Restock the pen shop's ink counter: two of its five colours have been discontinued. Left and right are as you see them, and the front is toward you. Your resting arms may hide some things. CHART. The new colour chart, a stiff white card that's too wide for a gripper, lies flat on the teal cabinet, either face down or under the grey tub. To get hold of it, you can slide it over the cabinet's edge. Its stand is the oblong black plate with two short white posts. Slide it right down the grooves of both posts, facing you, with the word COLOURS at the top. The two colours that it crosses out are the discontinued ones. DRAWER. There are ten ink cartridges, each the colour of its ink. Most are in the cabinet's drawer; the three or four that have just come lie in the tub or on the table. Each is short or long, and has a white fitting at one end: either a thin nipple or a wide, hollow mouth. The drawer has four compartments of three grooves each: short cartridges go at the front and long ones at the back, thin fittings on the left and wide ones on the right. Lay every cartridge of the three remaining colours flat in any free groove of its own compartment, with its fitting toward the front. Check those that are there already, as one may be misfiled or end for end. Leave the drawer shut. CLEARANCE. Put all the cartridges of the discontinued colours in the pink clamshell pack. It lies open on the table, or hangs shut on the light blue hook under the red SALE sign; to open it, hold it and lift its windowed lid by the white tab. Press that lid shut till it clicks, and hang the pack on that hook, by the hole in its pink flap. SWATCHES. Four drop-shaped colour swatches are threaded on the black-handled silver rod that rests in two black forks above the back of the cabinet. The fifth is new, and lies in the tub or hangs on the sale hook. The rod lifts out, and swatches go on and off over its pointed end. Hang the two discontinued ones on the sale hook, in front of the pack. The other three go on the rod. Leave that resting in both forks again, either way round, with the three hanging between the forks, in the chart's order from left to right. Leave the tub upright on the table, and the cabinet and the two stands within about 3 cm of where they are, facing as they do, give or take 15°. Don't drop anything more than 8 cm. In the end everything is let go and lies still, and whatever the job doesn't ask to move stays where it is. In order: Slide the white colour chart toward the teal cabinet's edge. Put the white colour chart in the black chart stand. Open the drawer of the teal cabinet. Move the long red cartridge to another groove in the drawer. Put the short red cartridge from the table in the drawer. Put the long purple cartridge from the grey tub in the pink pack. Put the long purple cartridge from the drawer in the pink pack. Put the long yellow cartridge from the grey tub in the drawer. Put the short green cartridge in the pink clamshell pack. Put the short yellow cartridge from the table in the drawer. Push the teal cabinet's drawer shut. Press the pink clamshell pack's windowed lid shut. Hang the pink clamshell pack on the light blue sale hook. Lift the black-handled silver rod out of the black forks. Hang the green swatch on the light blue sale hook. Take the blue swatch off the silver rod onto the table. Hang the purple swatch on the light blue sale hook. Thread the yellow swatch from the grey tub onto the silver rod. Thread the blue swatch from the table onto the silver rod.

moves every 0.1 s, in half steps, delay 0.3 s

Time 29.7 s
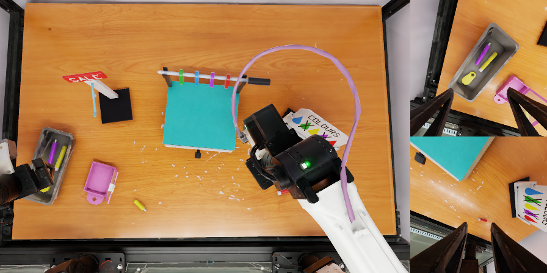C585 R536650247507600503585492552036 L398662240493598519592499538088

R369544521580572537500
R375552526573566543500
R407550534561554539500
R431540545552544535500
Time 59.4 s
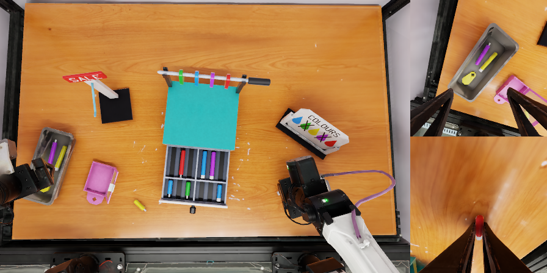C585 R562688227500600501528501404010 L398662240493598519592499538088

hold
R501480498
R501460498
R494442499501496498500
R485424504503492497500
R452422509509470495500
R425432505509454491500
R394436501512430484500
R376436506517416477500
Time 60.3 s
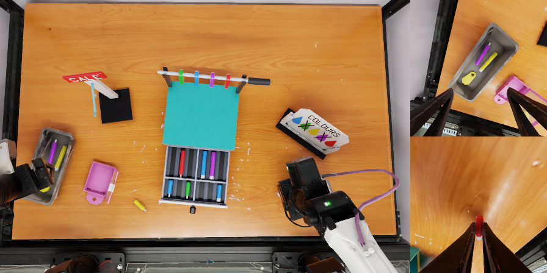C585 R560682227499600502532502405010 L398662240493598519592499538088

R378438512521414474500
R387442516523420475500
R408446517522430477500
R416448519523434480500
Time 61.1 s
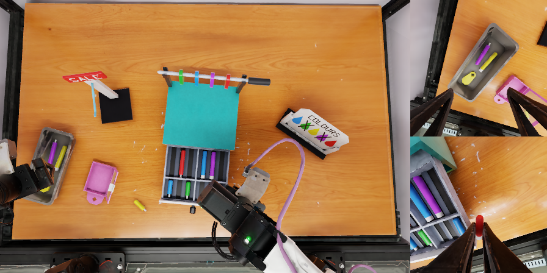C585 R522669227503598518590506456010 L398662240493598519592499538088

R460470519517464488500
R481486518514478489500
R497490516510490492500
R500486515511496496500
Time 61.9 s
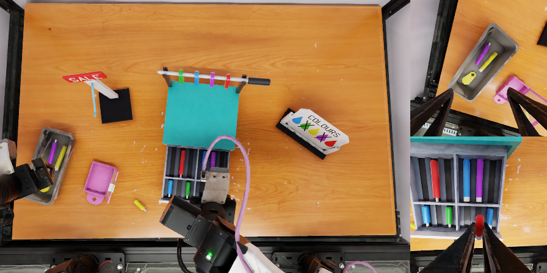C585 R507666227502596527600500491010 L398662240493598519592499538088

R499482513508500502500
R497484512506500501500
R495486506
R495486506
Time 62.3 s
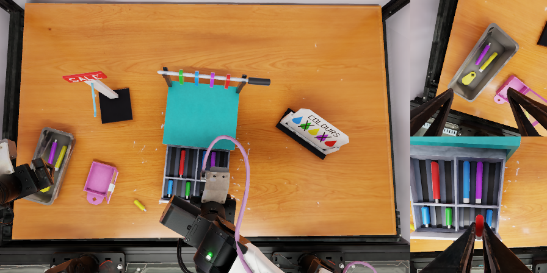C585 R508666228503596529600499492010 L398662240493598519592499538088

R499492502
hold
R503500497
R503500497
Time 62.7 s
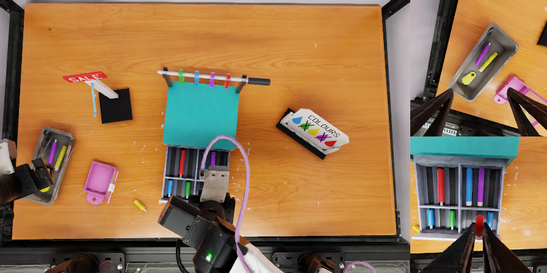C585 R507664230502595532600500492010 L398662240493598519592499538088

R503500497
R503500497
hold
hold
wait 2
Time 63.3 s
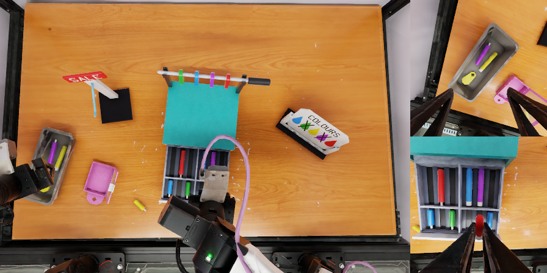C585 R507664229503595531600500492010 L398662240493598519592499538088

R499514497 L499508511496510500460
R498530495 L500514520491522500460
R498542495 L495526540483542499460
R499554493 L491532558478560501471
R498546495 L489534567478572501476
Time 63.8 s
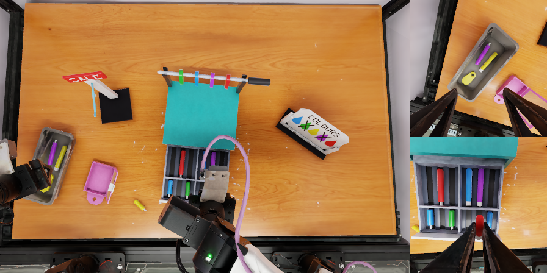C585 R507664229503595531600500492010 L398663240493598518593500537062

R495534497 L493534563478578499490
R494528493 L495530548479572497500
R496528485 L498524539482564496500
R499528479 L502524523486546496500
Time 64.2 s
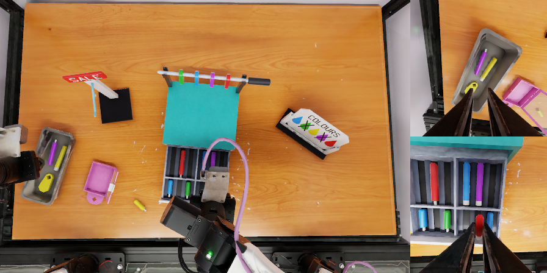C585 R507668229502595532600500493010 L395669248497600509599502515020

R501528478 L507526510488534497500
R502524486 L509520500490522498500
R504522491 L507512499495514497500
R504520495 L506506501496510498500
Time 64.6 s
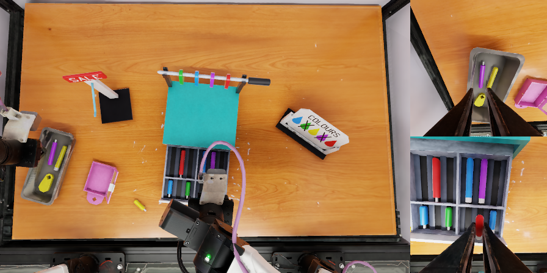C585 R506669227501595532600500495010 L394673255499600503599501489020

R504520495 L506504501496506498500
R504520495500504500508 L507504499496506498500
R504518495500504500508 L505504498496506498500
R502516496500504500507 L504502500
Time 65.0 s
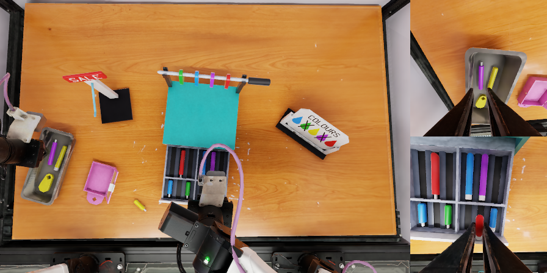C585 R506669226502595532600500494010 L394675255500600501599500484020

R498508499
R497504501
R500504500
R502504501
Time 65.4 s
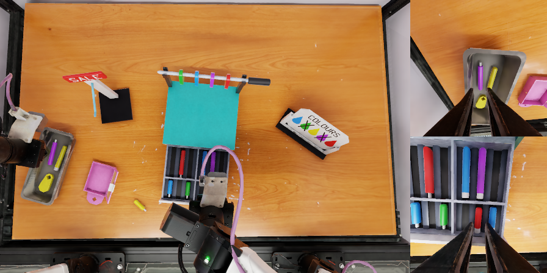C585 R507671225502595531600500493018 L394675255500600500598500481020

R502504501
R502486501
R503466499
R507440503
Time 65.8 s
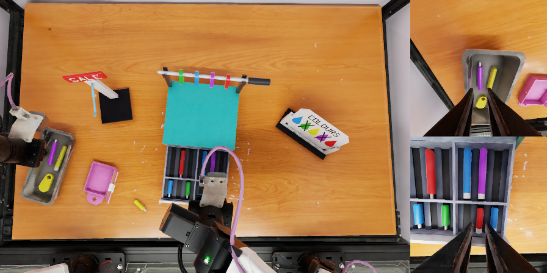C585 R506671226501595532600501492018 L395675255500600500598500481020

R510414507499498502500
R530402512498494508500
R557402515497490512500
R592398516499482517500
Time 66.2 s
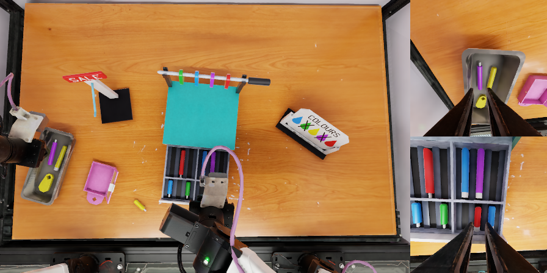C585 R507669225503595531600499492018 L395675255500600499598499481020

R616402516498474519500
R632408510505466518500
R631412508510460516500
R625414505519456511500
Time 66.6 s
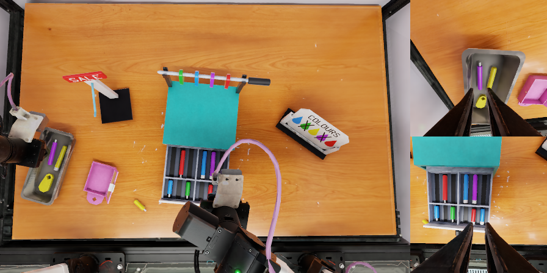C585 R514655229495594534599508493018 L395675255500600499598499481020

R621418505526452506500
R616418506535450496500
R613418508542448491500
R600424509544450485500
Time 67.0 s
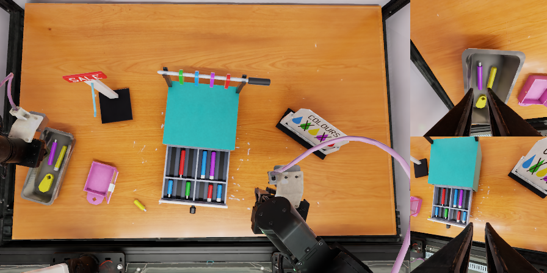C585 R537639233482589542598519502018 L395675255500600500598499481020

R584428508544450481500
R552442507537454482500
R528448506532458484500
R500460504522464490500
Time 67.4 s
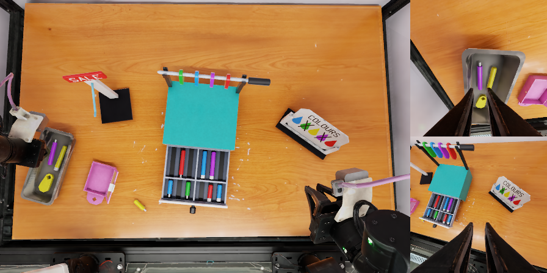C585 R559627236481579558598513515018 L395675255500600500598499481020

R487464505518470495500
R484468506515478500500
R486468507513484501500
R489468506512488503500
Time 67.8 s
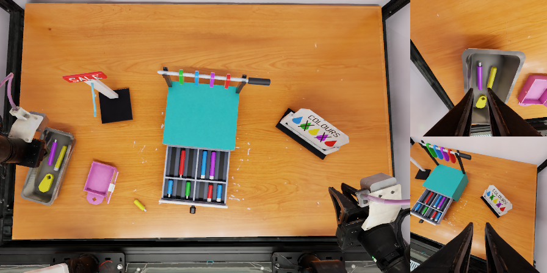C585 R566624236480575563596503527018 L395675255500600500598499481020

R489468506512488503500
R490470507512492503500
R493478506509494504500
R494486504505496503500
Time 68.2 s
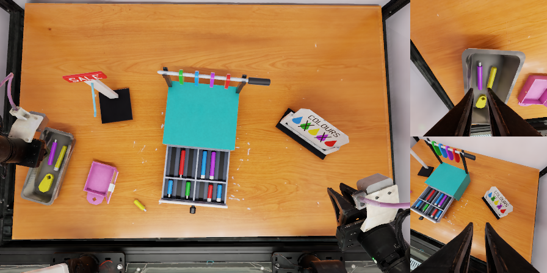C585 R565623236477574563595501532018 L395675255500600500598499481020

R498490504
R500492504
R501496503
hold
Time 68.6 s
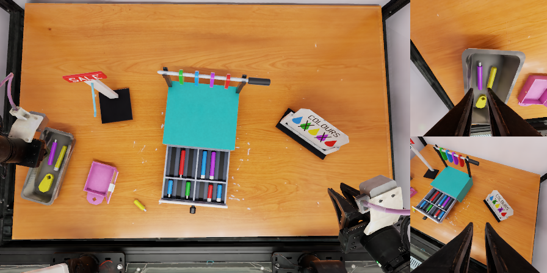C585 R564620236474572564593502536018 L395675255500600500598499481020

hold
hold
L500516500
L500530500
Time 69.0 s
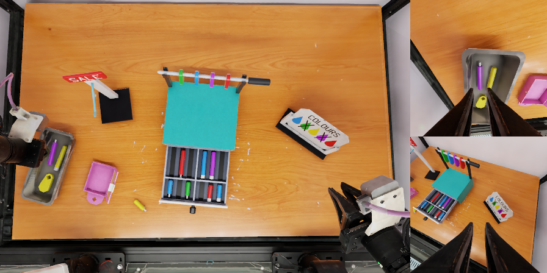C585 R564620237473571565593502536018 L395675255500600500598499481020

L497546497
L497562492
L500566487
L501562487
L499552493
L499548493
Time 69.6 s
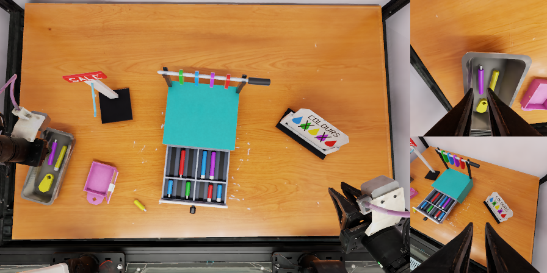C585 R564620237473571565593502536018 L394679256500600500598500481020

L500540491
L501532487
L501524487
L502522486
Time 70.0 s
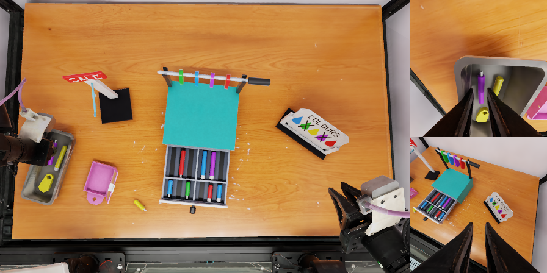C585 R564619237473571565593502536018 L394684256500600501598500481020

L502520486495502497495
L503520484495502497495
L502518486495502497491
L501514487496500498492
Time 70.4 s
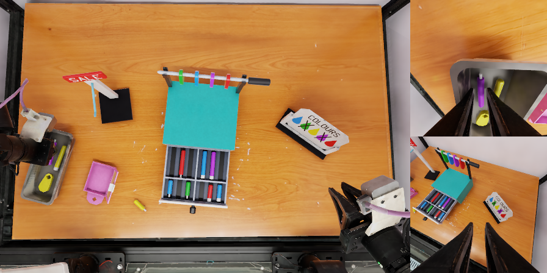C585 R564620237474571565593501536018 L394685256500600501598500481019

L498506495498500499494
L500504496
L500504496
L500504496
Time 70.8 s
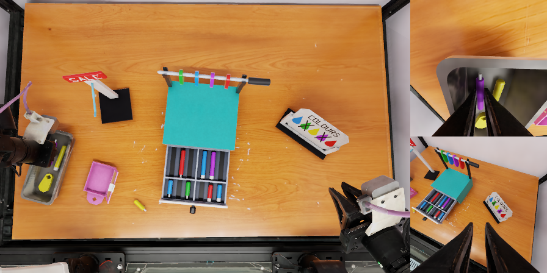C585 R564620237474571565593501536018 L395687255501600499598499480010

L500504496
L500504496
L500494496
L499484497
L500476496
L499468497
L498450499
L498432499
L498406504
L498382510505500503500
L514384504505502504500
L528396491
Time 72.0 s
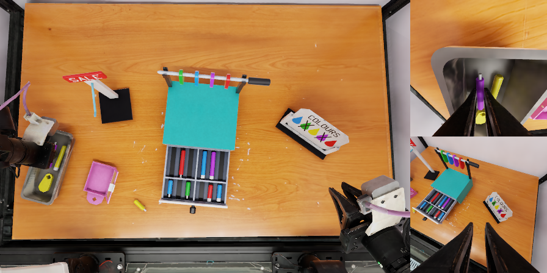C585 R564620237474571565593501536018 L395685253502600496598497480010

L555424468497504503500
L574446455489504504500
L571460451489502504500
L571476442487500505500
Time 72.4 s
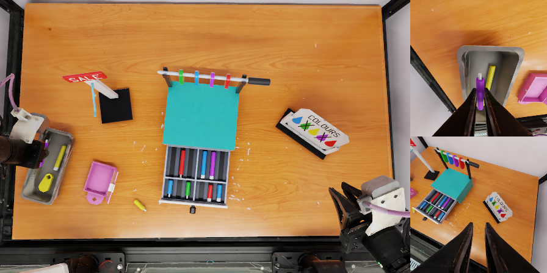C585 R564620237474571565593501536018 L396675254502600497598498479010

L565484440486498507500
L567488441487500509500
L554484455490498511500
L545488461493498510500
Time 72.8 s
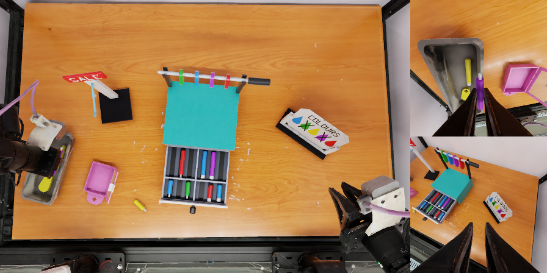C585 R564620237474571565593501536018 L407673247502600491596495474010

L535490468497496512500
L530492468497496512500
L529492476499496511500
L525488485502496510500
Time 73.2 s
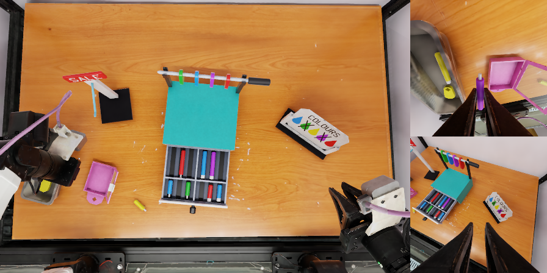C585 R564620237474571565593501536018 L417675241501599484596495471010

L515486492505496509500
L511484494505496509500
L510484498507496508500
L512484499507496508500
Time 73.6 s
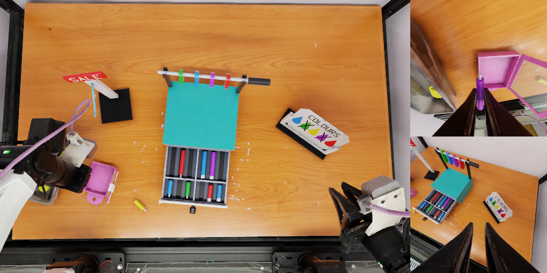C585 R564620237474571565593501536018 L421677236499598479596495471010

L512486497506498507500
L512486497505498509500
L507484499506498507500
L502482501506498507500
